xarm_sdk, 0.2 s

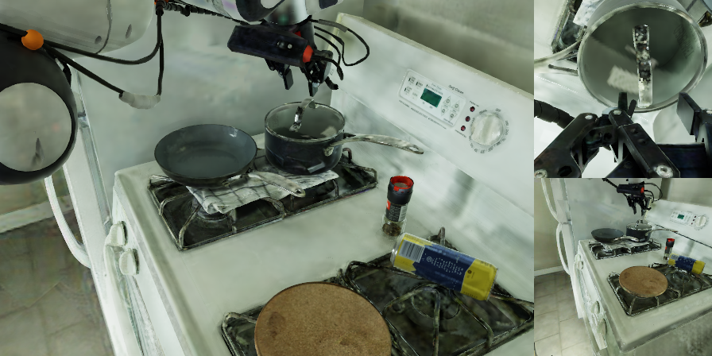R 798 249 208, 33 11 -94, -30 95 1, 50. Camera 216 -362 594, 51 63 -58, 78 -63 0
arm.set_servo_cartesian([797.6, 249.1, 208.3, 179.6, 20.5, -162.5])
arm.set_gripper_position(485)

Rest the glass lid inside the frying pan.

arm.set_servo_cartesian([797.9, 249.3, 208.0, 179.6, 20.5, -162.5])
arm.set_gripper_position(484)
